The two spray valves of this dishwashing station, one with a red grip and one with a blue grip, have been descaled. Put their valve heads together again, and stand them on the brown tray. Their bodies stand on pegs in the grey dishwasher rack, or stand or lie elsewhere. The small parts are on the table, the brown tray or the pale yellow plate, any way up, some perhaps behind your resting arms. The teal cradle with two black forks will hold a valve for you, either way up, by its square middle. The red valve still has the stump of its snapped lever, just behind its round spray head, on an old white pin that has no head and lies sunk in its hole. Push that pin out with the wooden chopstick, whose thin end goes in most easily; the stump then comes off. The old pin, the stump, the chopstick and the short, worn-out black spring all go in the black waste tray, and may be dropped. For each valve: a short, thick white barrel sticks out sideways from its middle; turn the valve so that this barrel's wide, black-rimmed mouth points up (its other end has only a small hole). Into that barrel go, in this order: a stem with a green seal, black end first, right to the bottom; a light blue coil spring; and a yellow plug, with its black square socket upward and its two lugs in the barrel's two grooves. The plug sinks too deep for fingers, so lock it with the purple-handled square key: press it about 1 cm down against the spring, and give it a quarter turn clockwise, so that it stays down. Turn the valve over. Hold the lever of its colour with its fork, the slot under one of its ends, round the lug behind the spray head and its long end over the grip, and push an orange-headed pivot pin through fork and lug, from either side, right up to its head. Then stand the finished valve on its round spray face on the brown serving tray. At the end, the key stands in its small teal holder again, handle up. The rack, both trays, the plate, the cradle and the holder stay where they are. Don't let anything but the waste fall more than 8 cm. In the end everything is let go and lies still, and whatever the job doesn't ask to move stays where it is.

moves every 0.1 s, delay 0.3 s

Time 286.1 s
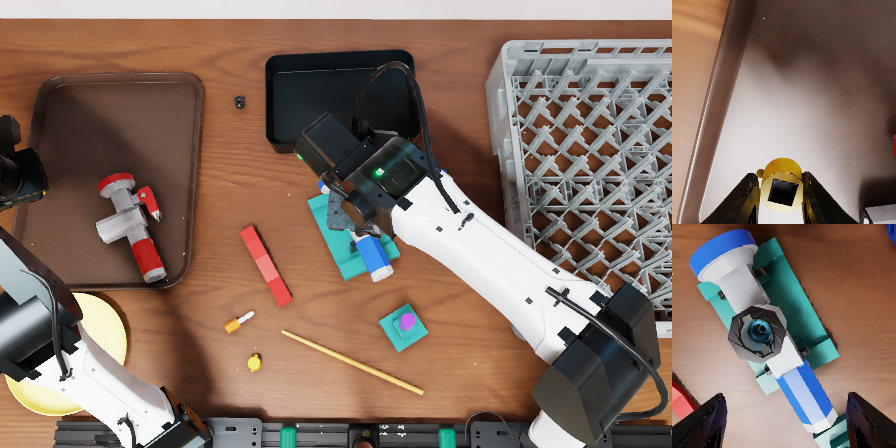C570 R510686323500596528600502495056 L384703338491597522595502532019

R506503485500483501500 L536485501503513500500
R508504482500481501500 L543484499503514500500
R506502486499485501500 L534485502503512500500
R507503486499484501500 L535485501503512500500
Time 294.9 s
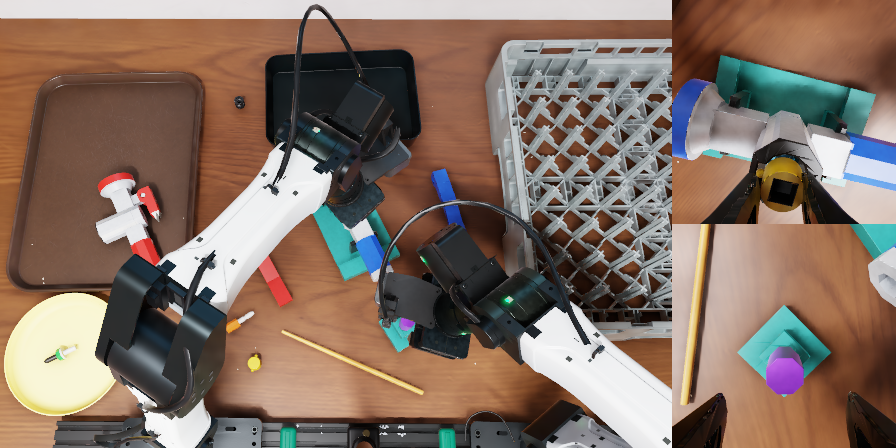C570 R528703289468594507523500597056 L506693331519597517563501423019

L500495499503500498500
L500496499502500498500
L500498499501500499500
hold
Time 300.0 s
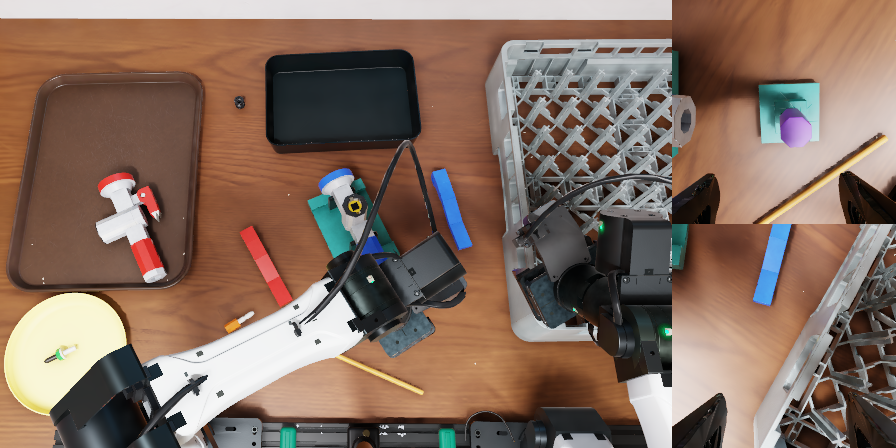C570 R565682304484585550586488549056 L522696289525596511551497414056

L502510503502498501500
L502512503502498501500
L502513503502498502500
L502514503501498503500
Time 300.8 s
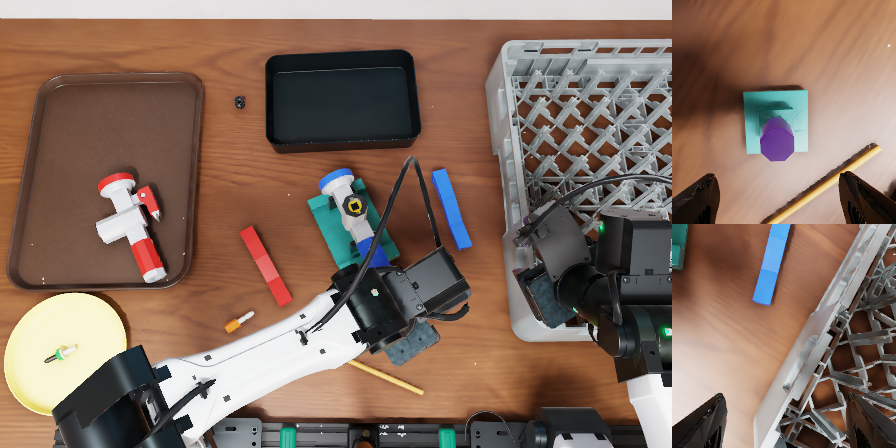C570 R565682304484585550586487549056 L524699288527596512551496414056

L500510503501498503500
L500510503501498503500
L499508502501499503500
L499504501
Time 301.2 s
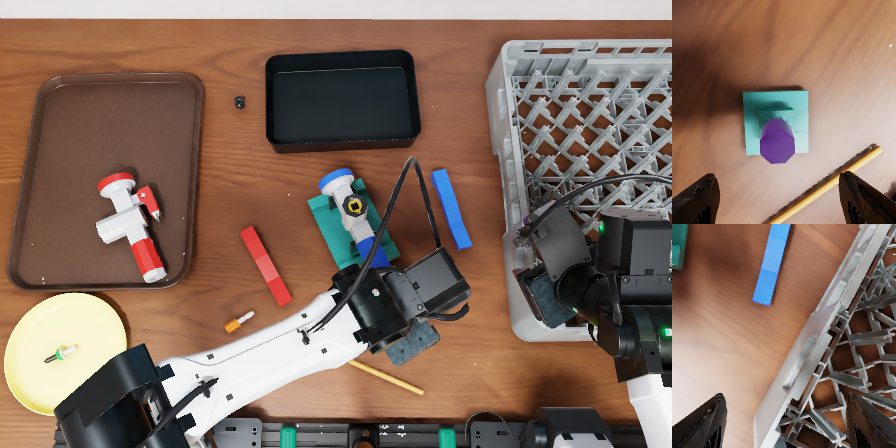C570 R565682304484585550586487549056 L524699288527596512551496414056

hold
hold
hold
hold
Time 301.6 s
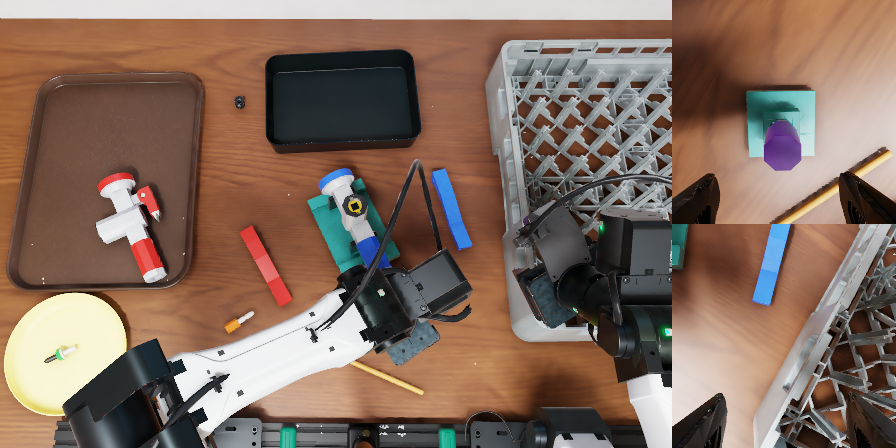C570 R565682304484585550586487549056 L524701288524596513552498415056

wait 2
L502507501
L503513501
L501513500
L500512500
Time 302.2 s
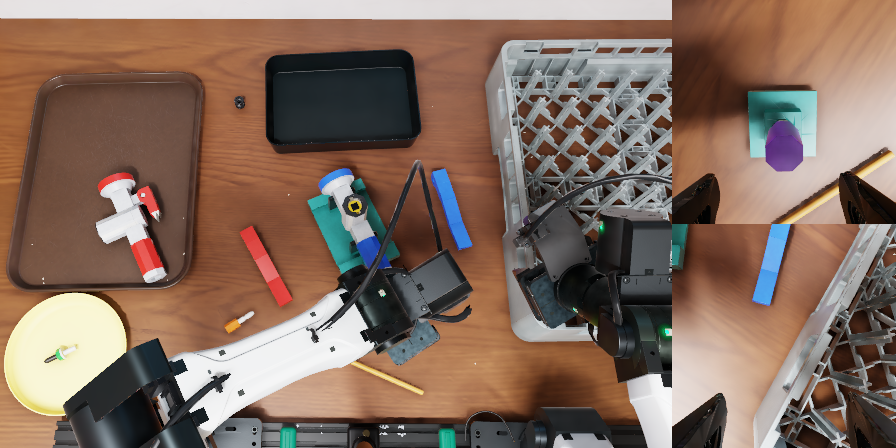C570 R565682304484585550586487549056 L525702289525596514552499415056

L503510501
L503511501
L500508500
L500507500
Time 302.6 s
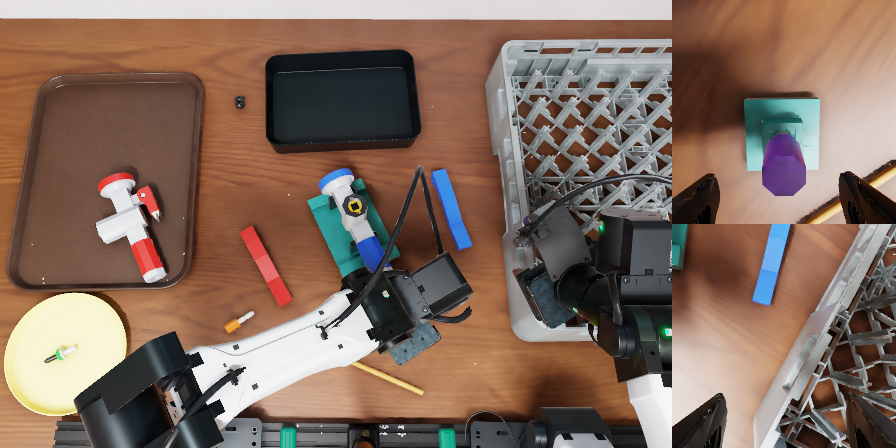C570 R565682304484585550586487549056 L525706289524596513552499415056

L501506501
L501508501500500501500
L501509500
L501507500
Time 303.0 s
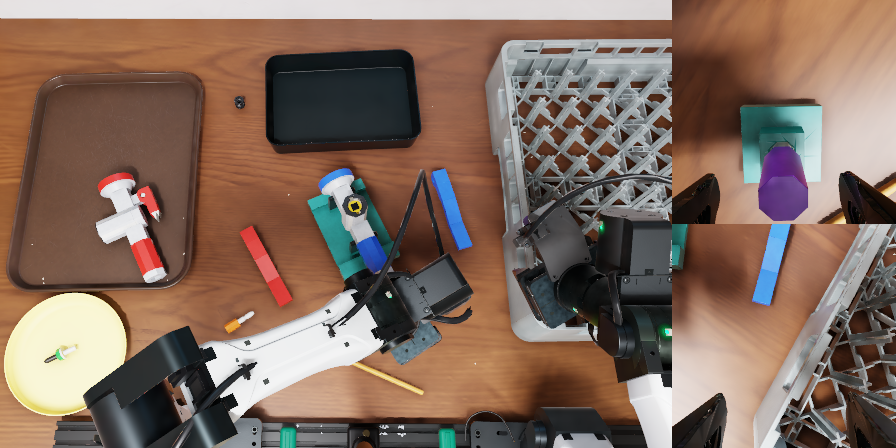C570 R565682304484585550586487549056 L526709289524596513552499415056

L500504500
hold
hold
hold
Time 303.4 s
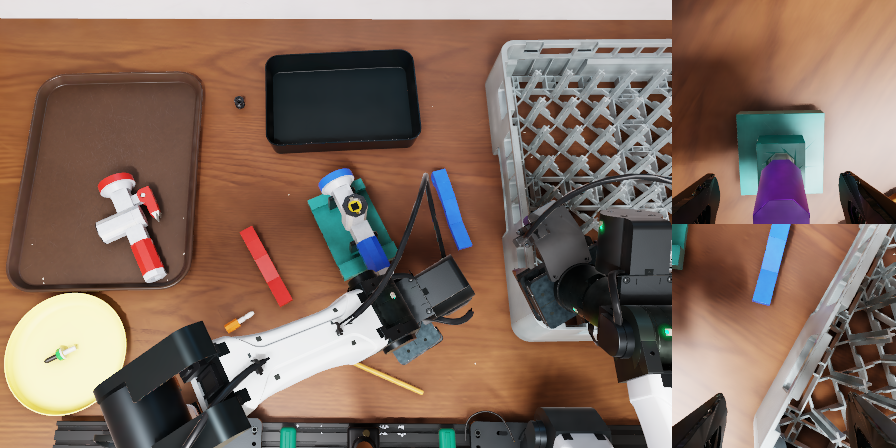C570 R565682304484585550586487549056 L527711289523596513552499415056

L500500500500500500491
L500501500500500500491
L500500500500500500482
L500500500500500500482
L500500500500500500482
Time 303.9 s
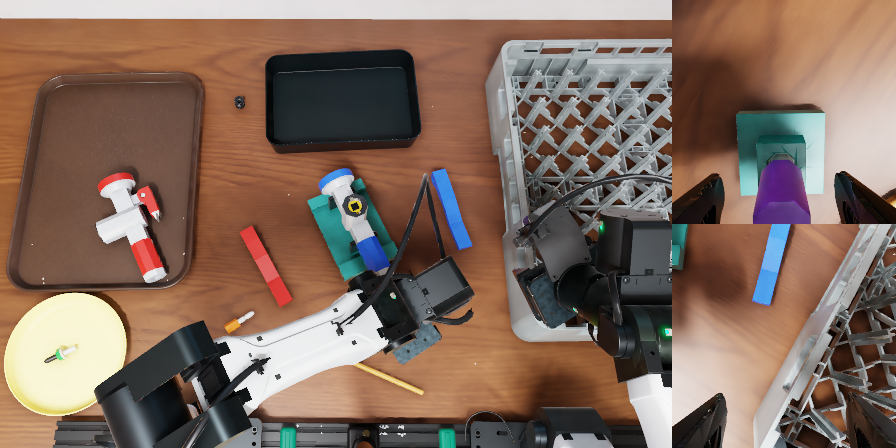C570 R565682304484585550586487549056 L527711289523596513552499415047

L500500500500500500482
L500500500500500500483
L500500500500500500486
L500500500500500500486
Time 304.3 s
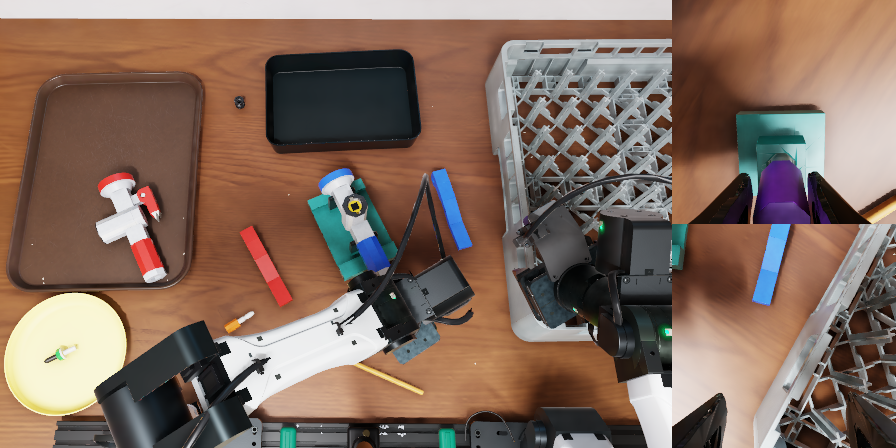C570 R565682304484585550586487549056 L527711289523596513552499415021

L500500500500500500491
L500500500500500500491
L504490503502500498491
L508480505503499496490
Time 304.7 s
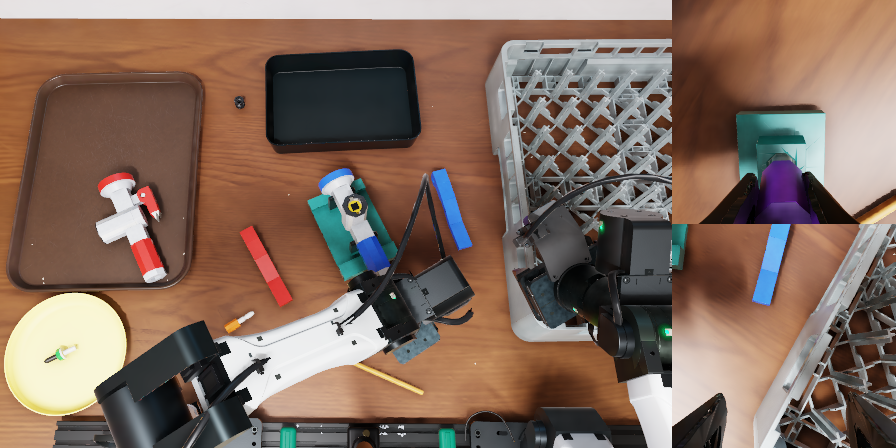C570 R565682304484585550586487549056 L527711289523596513552499415020

L508477505503499496490
L508474505503499495490
L508470507503499495490
L508466508503499495490
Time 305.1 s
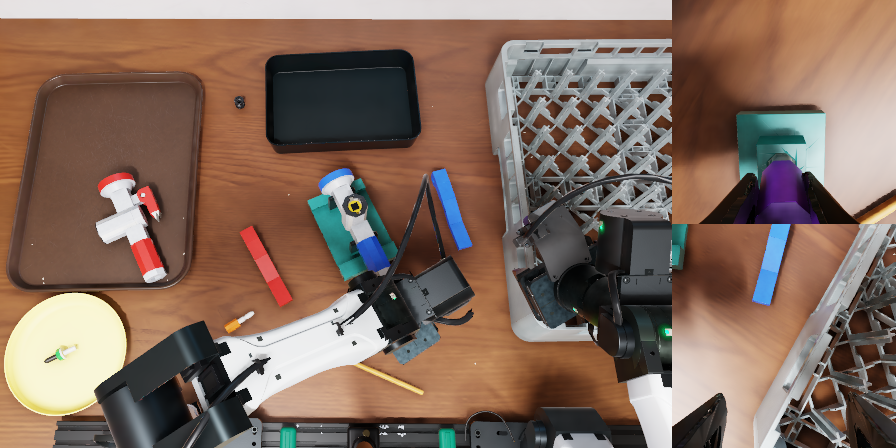C570 R565682304484585550586487549056 L526711289523596514552499415020

L509463508504499494490
L509463507504500494490
L506472506503500495490
L506479506503500496490
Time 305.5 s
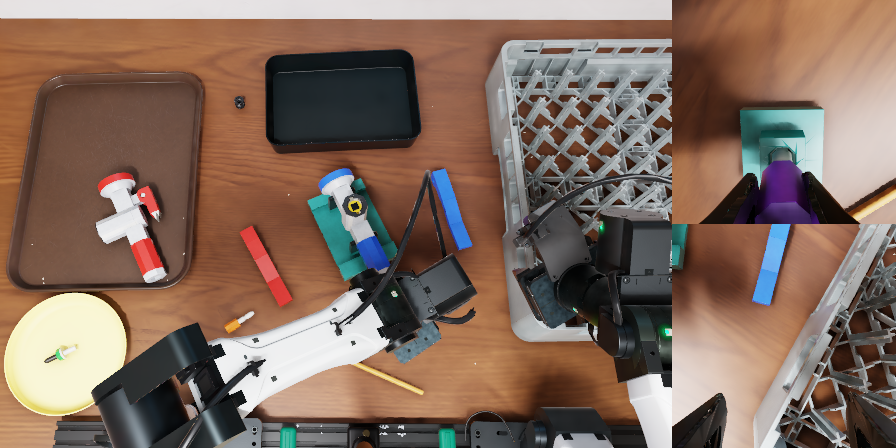C570 R565682304484585550586487549056 L526708289522597513553500415020

L505485504502500497490
L504488504
L503490503501500498490
L502493503
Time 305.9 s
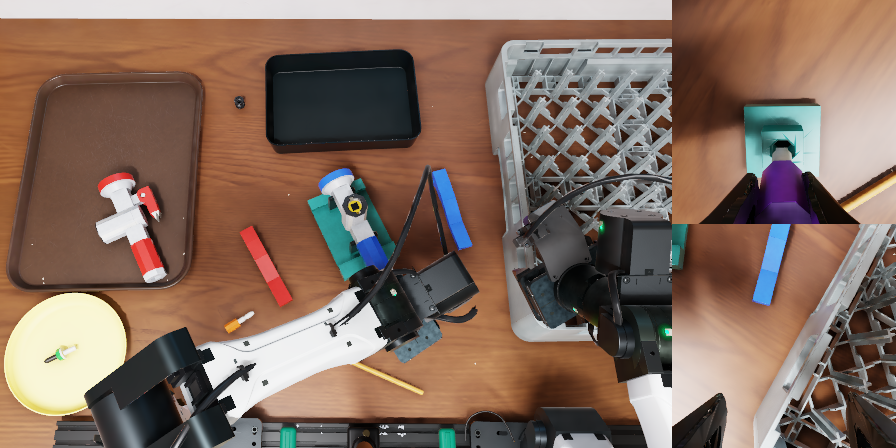C570 R565682304484585550586487549056 L526706289522597514553500415020

L502493503
L502493502
L502493502
L502493502
L501493503
L501493503
L502493502
L502493501
L502493501
L502494501
L502495501
L502497501
L502498501
L502498501
L502498501
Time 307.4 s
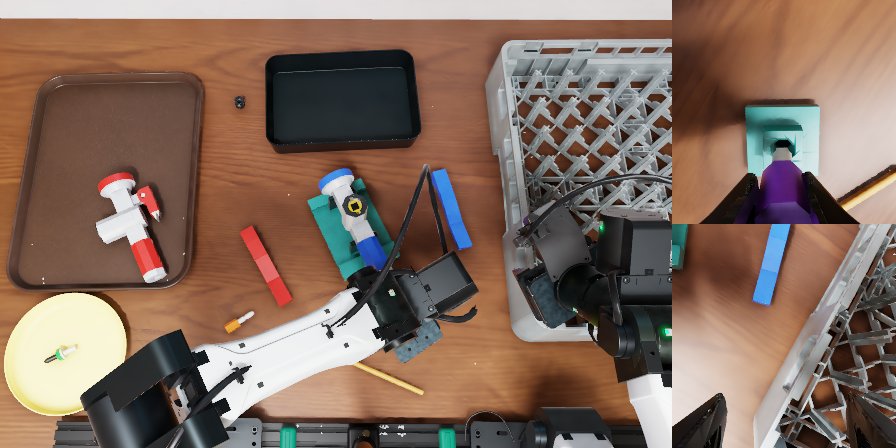C570 R565682304484585550586487549056 L526705290523596514553500415020

L502498501
L502498501
L501498501
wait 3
L499486503500498501490
L497473505500496501490
L496460514501488499490
L493454523501480497490
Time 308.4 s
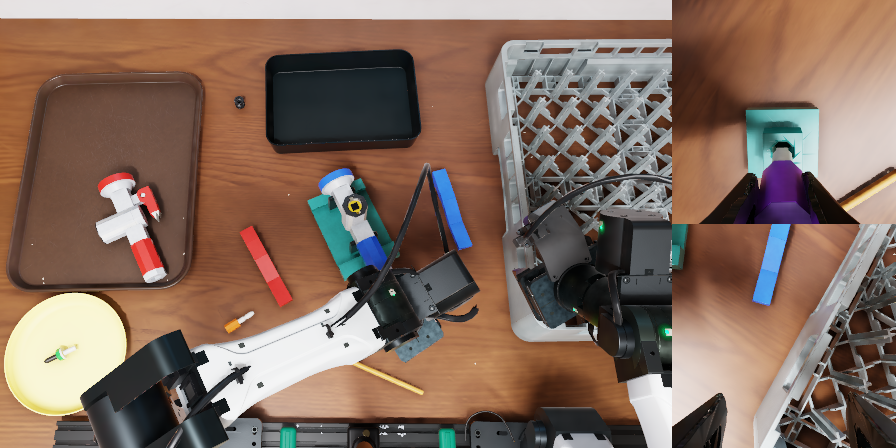C570 R565682304484585550586487549056 L526704289523596514553500415020

L490457528501474497490
L489463529501471498490
L488470528501471499490
L488474529501470499490
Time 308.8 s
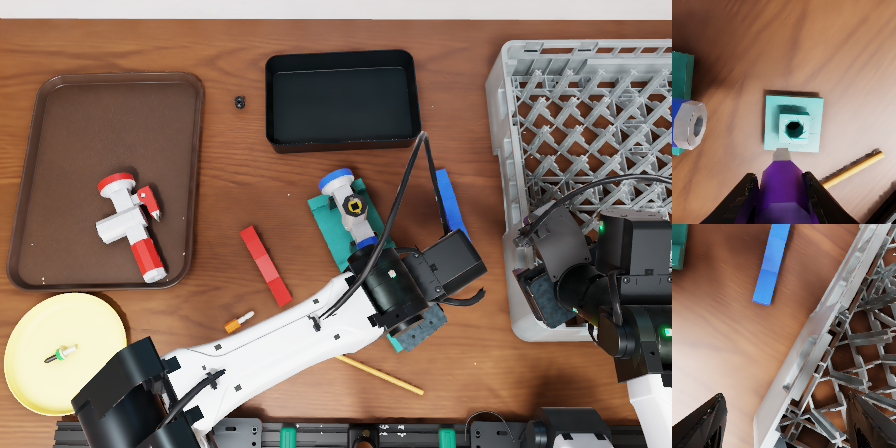C570 R565682304484585550586487549056 L524689294520597516564499423020

L487481529500470500490
L487487529499469501490
L487493529498469502490
L487495530499469502490
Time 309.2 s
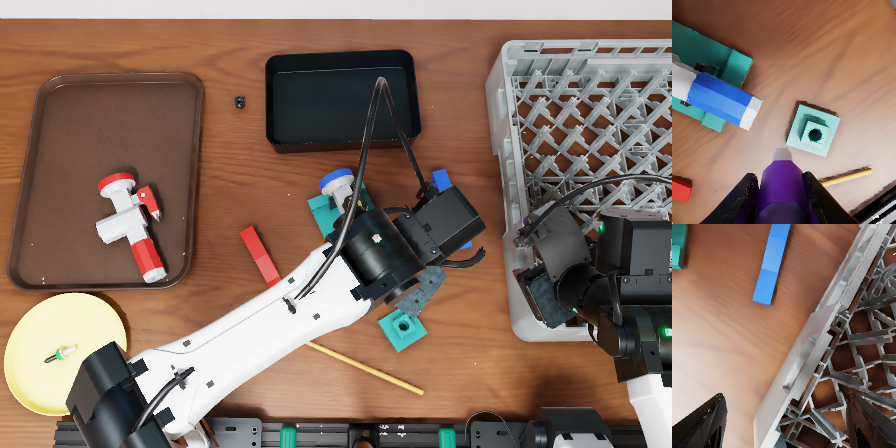C570 R565682304484585550586487549056 L521678301518596522580499440020

L487497530499470501490
L487498530499470501490
L485501531499469502490
L483504532499468502490
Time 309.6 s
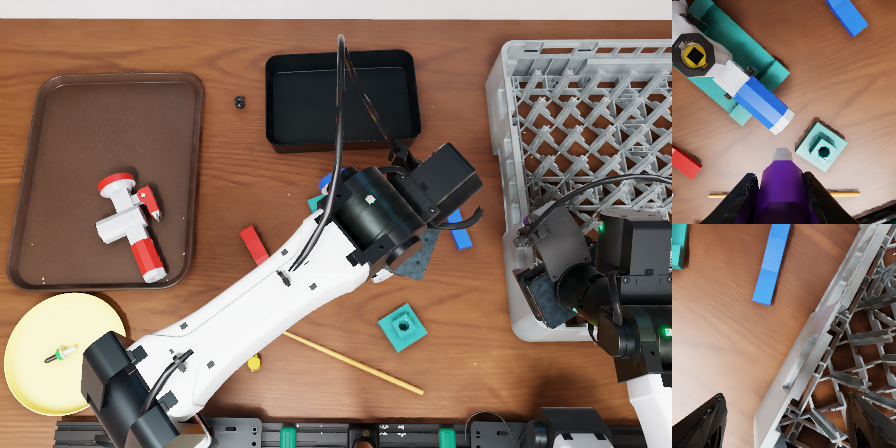C570 R565682304484585550586487549056 L517671309512596525593498465020

L480508533499468502490
L478509534499468502490
L479513533499468502490
L482516531499469502490
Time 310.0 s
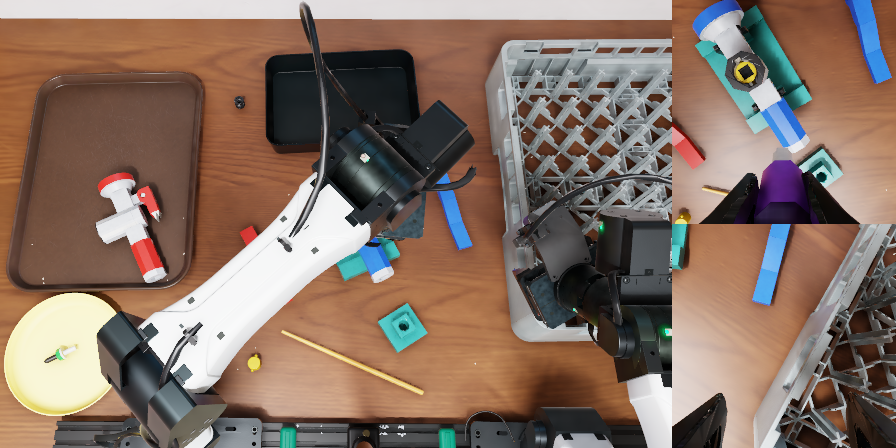C570 R565682304484585550586487549056 L512668318505596527600497493020

L487516521499477502490
L492521516499480502490
L495523513499483502490
L495527512498484503490
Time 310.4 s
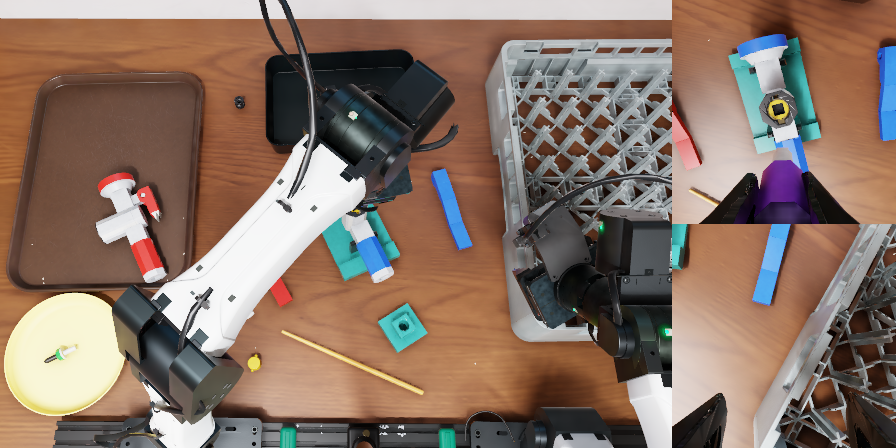C570 R565682304484585550586487549056 L506668328498596527598496521020

L496525512498486503490
L497524509498490503490
L499523507499493503490
L499523505499495503490
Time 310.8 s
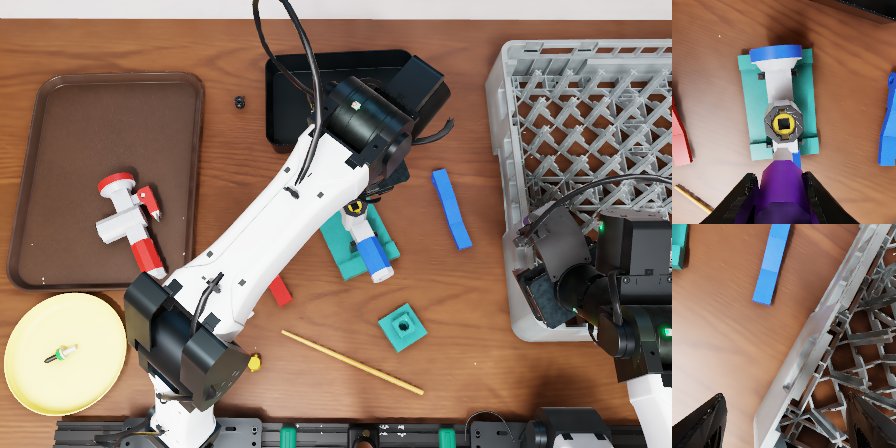C570 R565682304484585550586487549056 L505671330494596526594496535020

L498526502498496504490
L497529499497497505490
L497528498497498505490
L497524498497498505490
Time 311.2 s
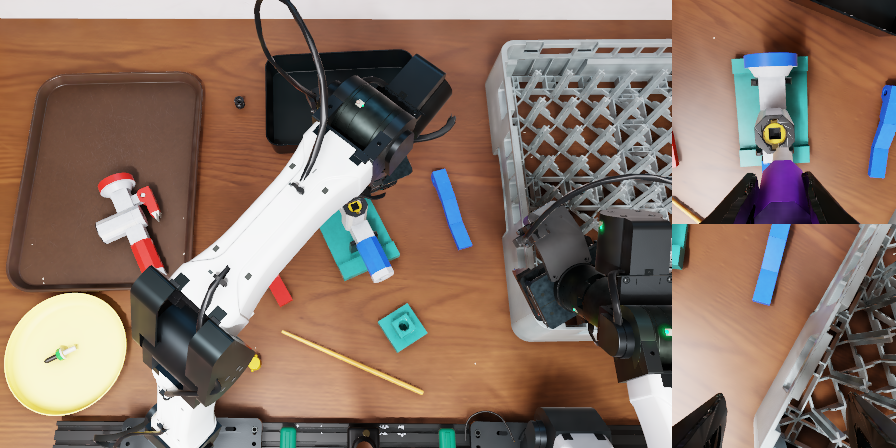C570 R565682304484585550586487549056 L506673332495596527592494539020

L497520498497498505490
L497518499498498504490
L496518499498498504490
L496518499497497504490
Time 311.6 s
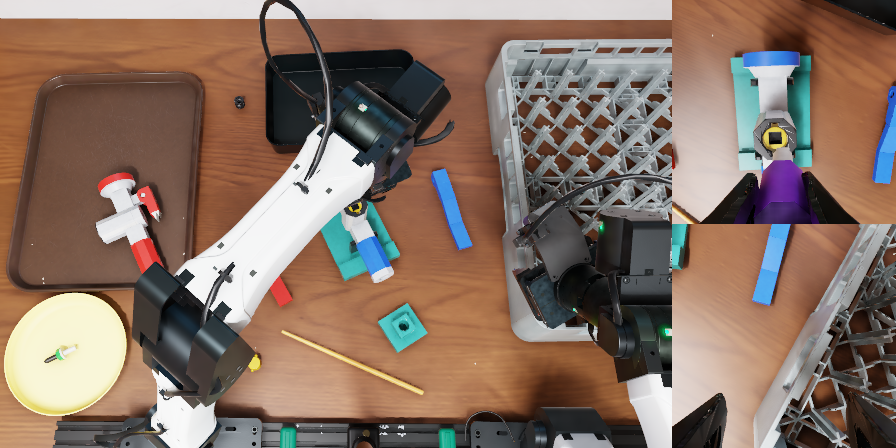C570 R565682304484585550586487549056 L506676332494596526592495540020

L496517498497498505490
L497515499498498504490
L497513499498499503490
L499509499
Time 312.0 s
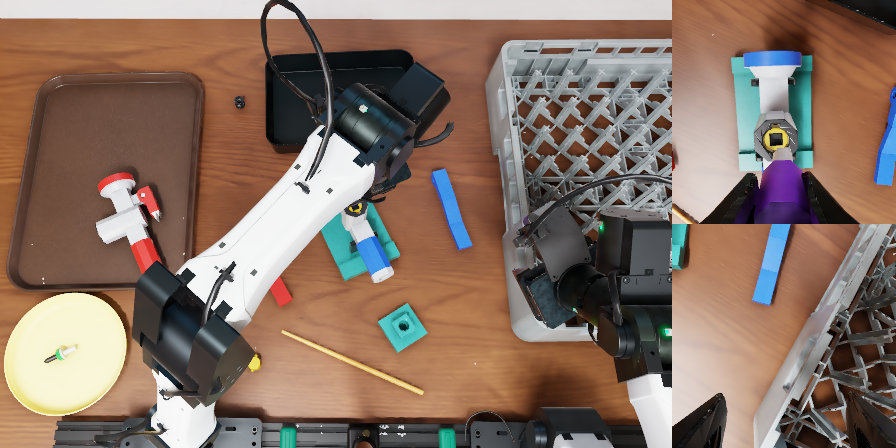C570 R565682304484585550586487549056 L506677332493596526591495541020

L501503500
hold
hold
L502503500
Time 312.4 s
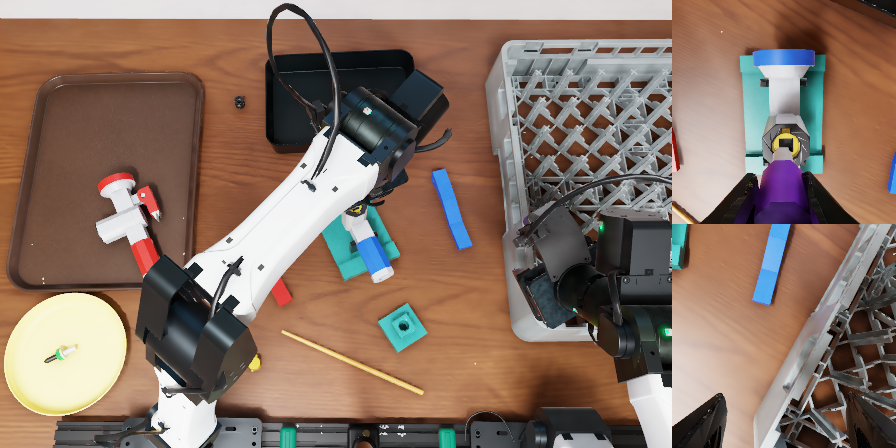C570 R565682304484585550586487549056 L505680332490597524591499542020

L503505499
L503508498
L503509497
L502507497
L501504498
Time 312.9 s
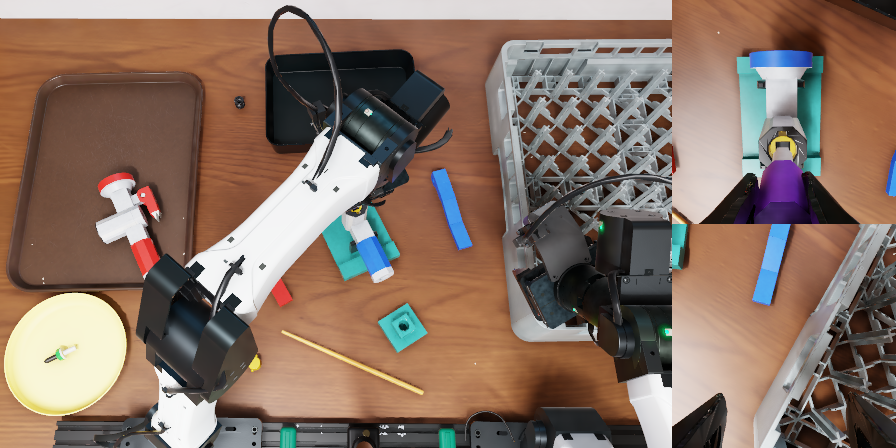C570 R565682304484585550586487549056 L506682332491596525591498542020

L501501499
hold
hold
L500502499
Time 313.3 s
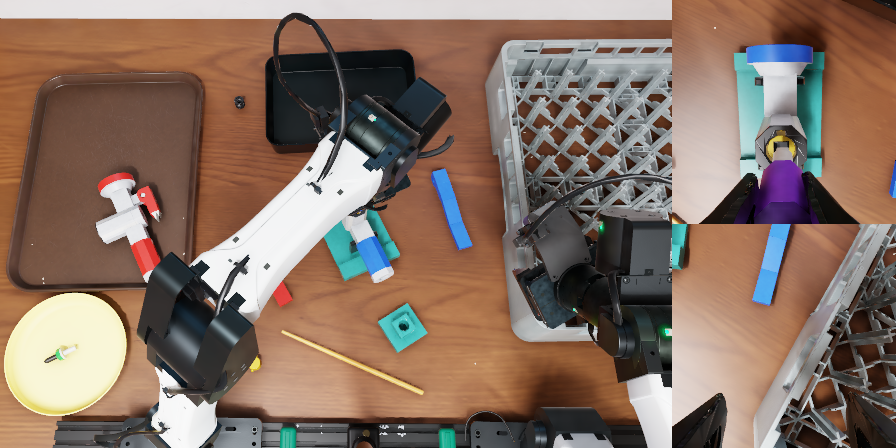C570 R565682304484585550586487549056 L506683332490597524591499542020

L500503499
L499505499
L499505499
L499506499
L500506499
L500503499
